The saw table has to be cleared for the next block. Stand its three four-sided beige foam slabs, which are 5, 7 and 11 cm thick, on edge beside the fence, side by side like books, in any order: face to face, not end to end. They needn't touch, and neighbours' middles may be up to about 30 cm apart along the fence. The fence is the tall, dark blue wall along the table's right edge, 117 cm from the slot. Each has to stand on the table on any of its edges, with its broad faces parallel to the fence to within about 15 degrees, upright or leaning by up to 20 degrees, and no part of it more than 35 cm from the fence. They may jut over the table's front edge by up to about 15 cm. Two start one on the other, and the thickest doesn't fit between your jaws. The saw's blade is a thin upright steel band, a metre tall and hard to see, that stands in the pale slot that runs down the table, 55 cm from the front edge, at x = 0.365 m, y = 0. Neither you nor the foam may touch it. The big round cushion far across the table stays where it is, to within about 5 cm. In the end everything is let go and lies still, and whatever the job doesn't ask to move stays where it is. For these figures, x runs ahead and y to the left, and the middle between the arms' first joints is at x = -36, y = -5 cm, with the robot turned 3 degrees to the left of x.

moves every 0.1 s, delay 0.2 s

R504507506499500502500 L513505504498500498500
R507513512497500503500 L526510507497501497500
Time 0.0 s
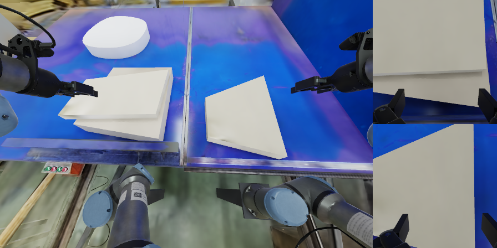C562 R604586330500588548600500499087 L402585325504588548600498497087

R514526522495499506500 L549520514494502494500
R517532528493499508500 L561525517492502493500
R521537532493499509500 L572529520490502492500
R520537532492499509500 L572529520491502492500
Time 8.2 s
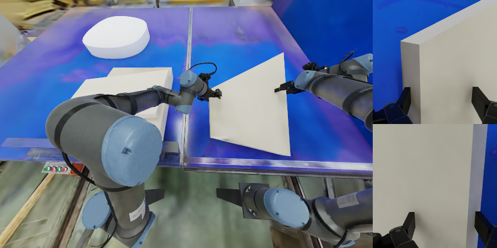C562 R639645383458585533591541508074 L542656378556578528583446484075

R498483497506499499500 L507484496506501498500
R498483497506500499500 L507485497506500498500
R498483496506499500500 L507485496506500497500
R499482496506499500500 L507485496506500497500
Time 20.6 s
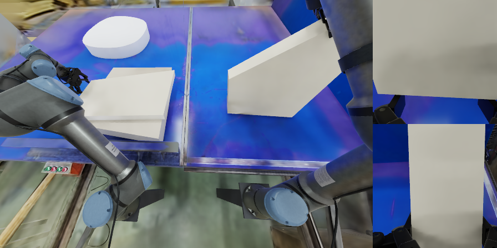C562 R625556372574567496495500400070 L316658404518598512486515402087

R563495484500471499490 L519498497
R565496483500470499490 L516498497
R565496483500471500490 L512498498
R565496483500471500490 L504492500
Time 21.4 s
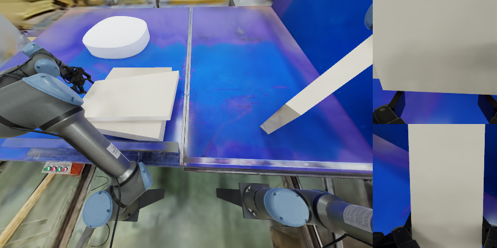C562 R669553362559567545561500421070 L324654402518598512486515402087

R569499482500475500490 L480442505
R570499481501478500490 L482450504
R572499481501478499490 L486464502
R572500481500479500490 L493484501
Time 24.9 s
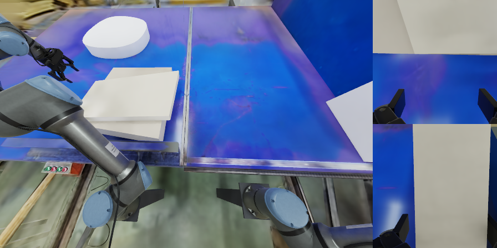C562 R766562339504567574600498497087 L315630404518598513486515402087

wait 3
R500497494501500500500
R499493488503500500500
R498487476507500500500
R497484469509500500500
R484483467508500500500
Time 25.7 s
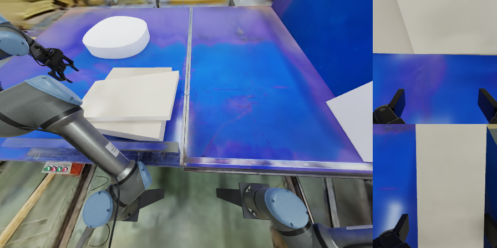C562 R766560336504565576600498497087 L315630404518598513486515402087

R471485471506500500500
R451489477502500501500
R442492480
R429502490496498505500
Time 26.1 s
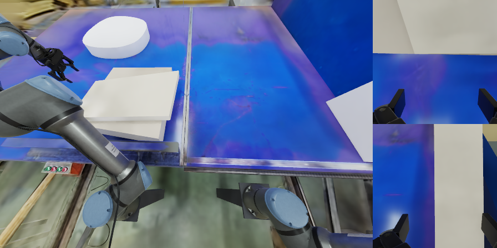C562 R759554325504558582600498496087 L315630404518598513486515402087

R425510497494497508500
R421518504492495512500
R421520504492496512500
R420521505492496512500
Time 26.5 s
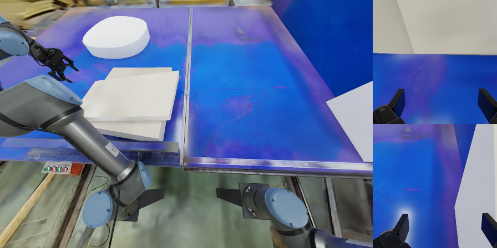C562 R735555321498562579600505499087 L315630404518598513486515402087

R420520505491496512500
R420520505491495512500
R420520505491495512500
R420521505492496512500
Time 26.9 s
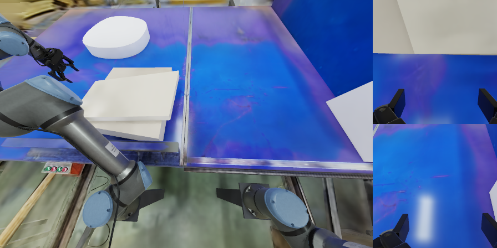C562 R706562322484568571598520503087 L315630404518598513486515402087

R420521506492496512500
R421522508492496512500
R421523510492496512500
R423525515493496512500
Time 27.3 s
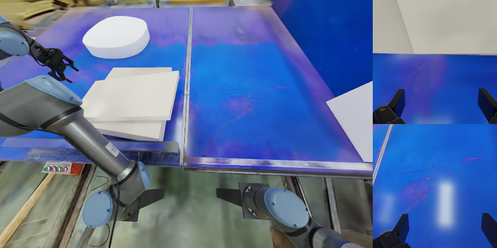C562 R677569324470572563594534505087 L315630404518598513486515402087

R425527519494496512500
R427528523495497512500
R426529523495497511500
R426529523495497511500
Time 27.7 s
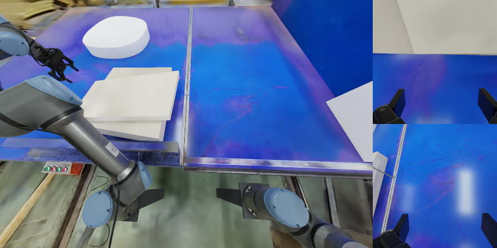C562 R650578329457572555588548506087 L315630404518598513486515402087

R426529523495496511500
R427529523495497512500
R426529523495497512500
R426529523495497511500
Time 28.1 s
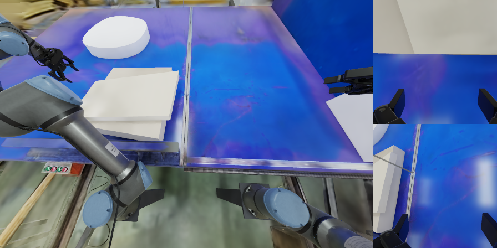C562 R623588337445568548580559506087 L315630404518598513486515402087

R426529523495496511500
R426529523495496511500
R426530523494496512500
R426530523494497511500
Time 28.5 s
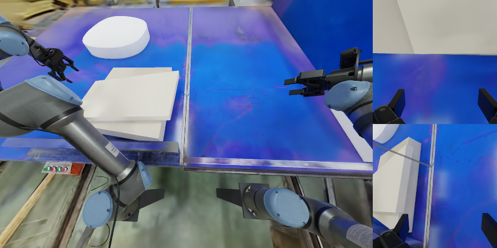C562 R596598345435563542571570506087 L315630404518598513486515402087

R426530523494497511500
R426530523495497511500
R426530523495496512500
R428531520495497510500
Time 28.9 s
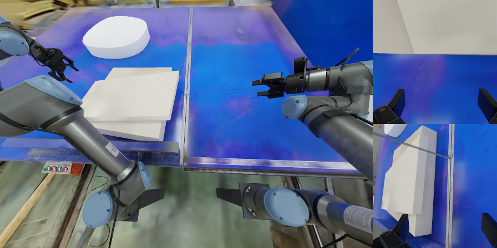C562 R570607353425555536560580504087 L315630404518598513486515402087

R428532518495497509500
R430534515496498507500
R431535513496498506500
R432535511497499505500
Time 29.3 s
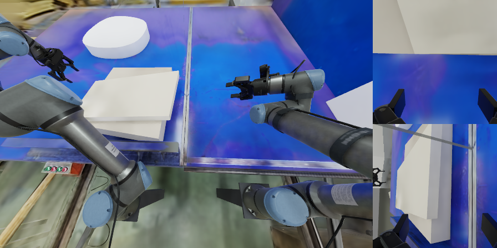C562 R543618360417547530550587502087 L315630404518598513486515402087

R431534511497498505500
R431533512497498505500
R431533512497498505500
R432534511497499504500
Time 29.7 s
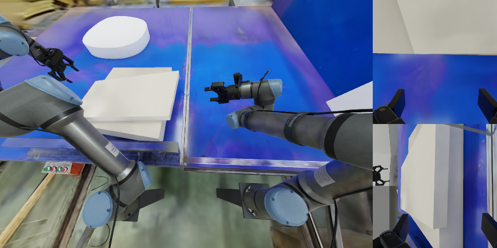C562 R519629364413542527544590500087 L315630404518598513486515402087

R432534511498499505500
R432534511497499505500
R431535512497498505500
R446528509498498503500
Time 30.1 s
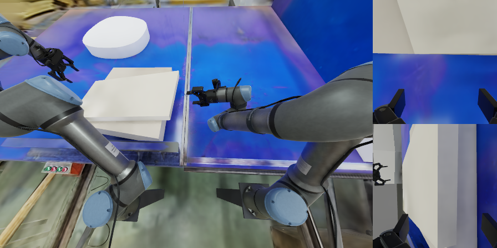C562 R494641367410538524538592498087 L315630404518598513486515402087

R461521506499499502500
R483510502
R492506501
R500502500
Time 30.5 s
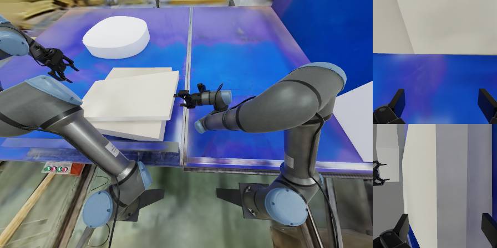C562 R476649370409534522534594497087 L315630404518598513486515402087

R500502500
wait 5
R494502502500498500500
R488504503500497500500
R477508506
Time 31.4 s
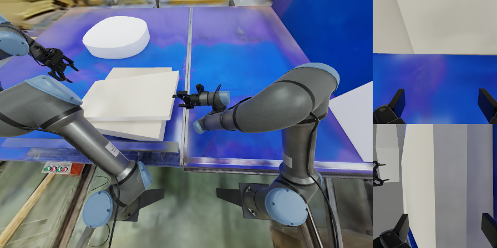C562 R475650370409534522534594496087 L315630404518598513486515402087

R471511506
R468512507
R471511506
R479508504
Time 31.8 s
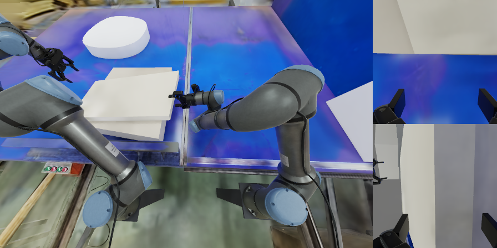C562 R467653372408534519534594497087 L315630404518598513486515402087

R484506503
R491496501
R493488501500500501500
R497476500
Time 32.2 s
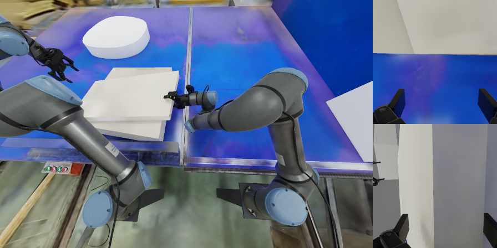C562 R460656374408534519534594497087 L315630404518598513486515402087

R498468500500501502500
R498455500501502500490
R497448501501503499490
R494439503502506498485
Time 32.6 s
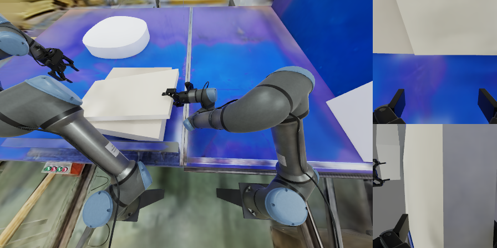C562 R458648374408533520533594496087 L315630404518598513486515402087

R492436504503509498493
R489431506505514497488
R488430507505516497493
R486431509507520496491
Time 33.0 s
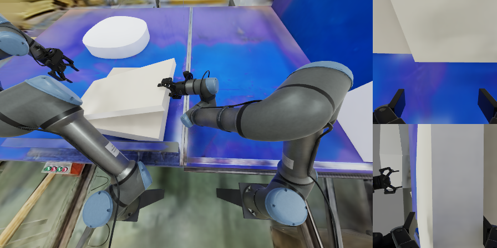C562 R456628376411535529536593496072 L315630404518598513486515402087

R484433510508522496500
R485442509509522495492
R486450508509520495495
R491468505506514495460
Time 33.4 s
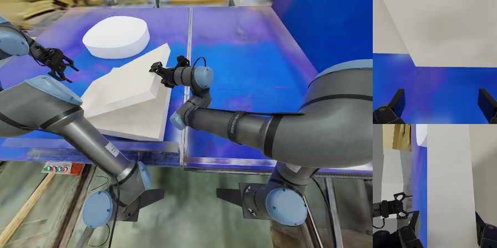C562 R451605379423536553540592494062 L315630404518598513486515402087

R494480502504509496460
R499492500501503499460
R500494499501501500460
R500496499500500501460
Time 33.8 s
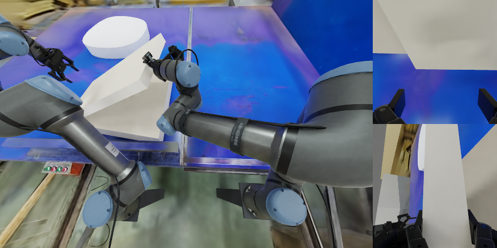C562 R448594381435537567544590493051 L315630404518598513486515402087

R501497499501500500460
R500497500
R500497499
R500498500
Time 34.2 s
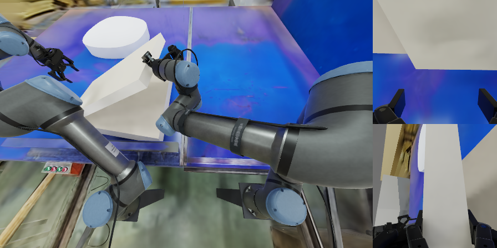C562 R448594381436536567544590494050 L315630404518598513486515402087

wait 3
R496497488500504501490
R492495477500507501490
R487494457500514501490
R486494448500518501490
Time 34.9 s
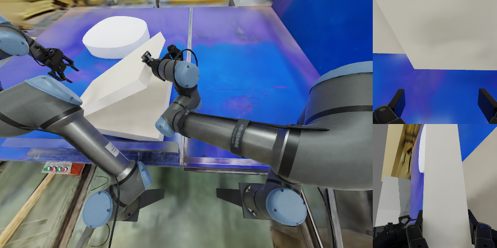C562 R447593379437536569543590493050 L315630404518598513486515402087

R484493439501521501490
R486492440501521502490
R493491444501518501490
R502489448500516501490
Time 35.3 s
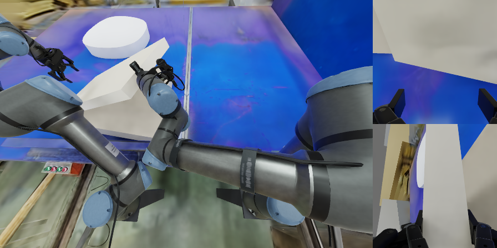C562 R443590360453534582540591484050 L315630404518598513486515402087

R523485459499510499490
R538481466499507498490
R559476477498501496490
R566473481498499496490
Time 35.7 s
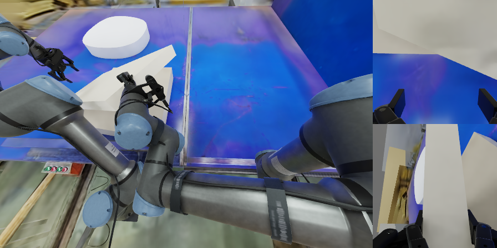C562 R446586343469534588536591478050 L315630404518598513486515402087

R575471486498496496490
R576472487498496496490
R578472487498495496490
R578472487498496496490
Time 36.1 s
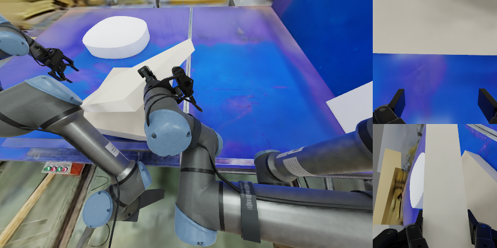C562 R470576336469538587541588476050 L315630404518598513486515402087

R577472487498496496490
R577472487497496495490
R577472487497495495490
R578472488498496496490
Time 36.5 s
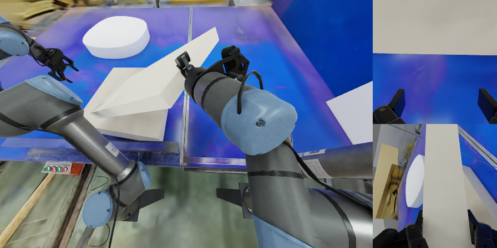C562 R498565332466542584546585476050 L315630404518598513486515402087

R577470490498495496490
R576470492498495496490
R577469498498494495490
R577470503498494495490
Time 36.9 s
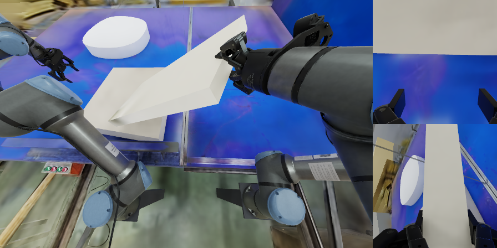C562 R526555328464546581552582477050 L315630404518598513486515402087

R577469509498493494490
R576469511499493494490
R575470513499493494490
R576470514499493494490
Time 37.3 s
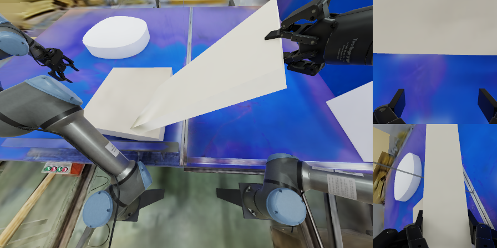C562 R554544330460551576560578479050 L315630404518598513486515402087

R576470514498493494490
R577471514498492494490
R577476512498493493490
R578479510498493491490
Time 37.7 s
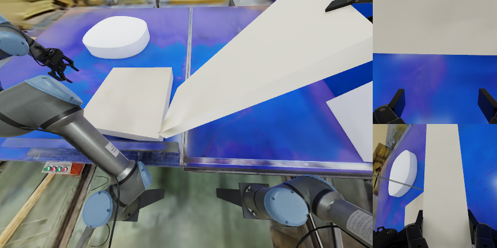C562 R581533335458555572567573484051 L315630404518598513486515402087

R579488504497495487490
R581494500497495485490
R582504494497496482490
R583508492497496480490
